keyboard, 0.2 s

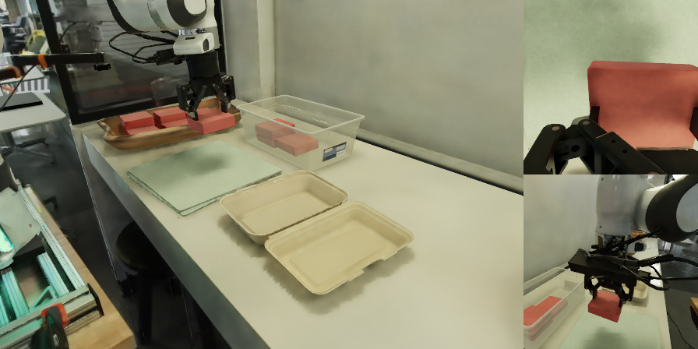R -139 274 856, 3 100 -1, 81 -2 58, 78. Camera 409, -2 45 89, 100 5 0

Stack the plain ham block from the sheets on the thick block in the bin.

> d26 r3 w13 x40
